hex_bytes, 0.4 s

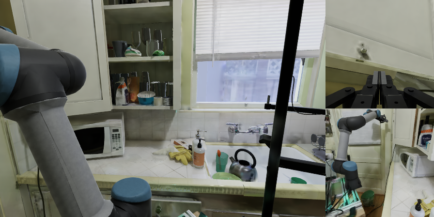R -691 -64 743, 15 43 89, 32 83 -46, 1. Camera 573, 0 22 98, 100 2 0

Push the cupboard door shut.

6C27DC9AA8508A7ADBFEF
